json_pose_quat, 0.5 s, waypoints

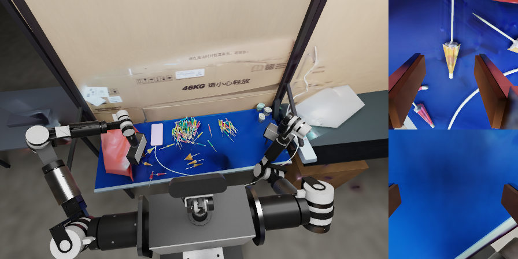R 407 -469 51, 2 -2 -100, -70 -72 0, 74. L 406 272 72, 0 0 -100, 94 -33 0, 36. Camera -160 13 1218, 53 -3 -85, -11 -99 -3
{"right": {"position": [0.407, -0.469, 0.051], "rotation": [0.007, 0.927, -0.376, 0.014], "gripper": 0.074}, "left": {"position": [0.406, 0.272, 0.072], "rotation": [0.000, -0.815, -0.580, -0.002], "gripper": 0.036}}

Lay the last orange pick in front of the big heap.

{"left": {"position": [0.407, 0.272, 0.037], "rotation": [0.000, -0.817, -0.576, -0.002], "gripper": 0.027}}
